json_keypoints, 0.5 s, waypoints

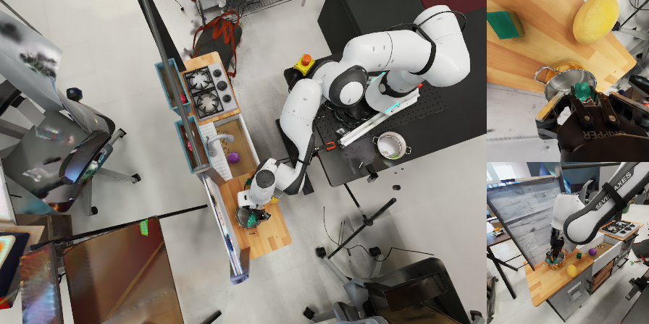R 685 340 71, 18 35 -92, -58 80 19, 41. Camera 733 306 1244, -6 -19 -98, -96 29 0
{"arm": {"points": [663.0, 297.7, 181.1, 702.7, 315.9, 65.2, 667.5, 364.5, 76.9]}}

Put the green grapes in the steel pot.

{"arm": {"points": [669.4, 300.9, 160.3, 697.9, 333.5, 47.9, 686.1, 349.6, 51.4]}}
